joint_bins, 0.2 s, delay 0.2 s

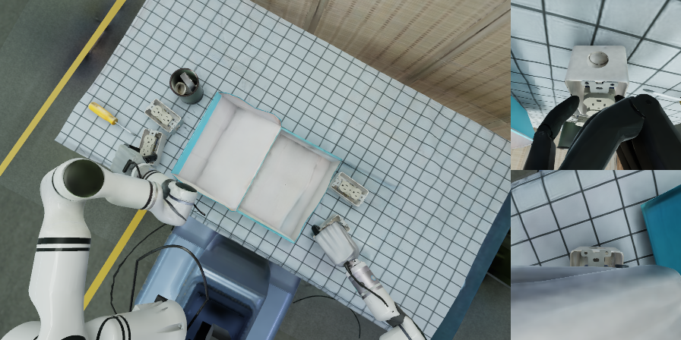R joints 38 -73 3 -86 -118 42 -20, 309 -197 44, -17 5 -98, 37 93 -2, 59, tips -22 86 127, -37 133 142, -31 78 85, -43 79 67, -60 77 59. L joints -60 -86 -14 -93 -60 97 1, 295 404 55, 58 2 -81, -15 99 -8, 40, tips 11 91 121, 30 124 146, 30 81 88, 41 81 70, 55 84 57. Camera 346 61 905, 6 3 -100, 45 -90 0

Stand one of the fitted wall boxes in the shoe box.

128 152 134 98 137 120 122 34 128 128 128 128 128 128 128 128 128 128 128 128 128 128 128 122 137 121 124 114 138 137 125 128 128 128 128 128 128 128 128 128 128 128 128 128 128 128
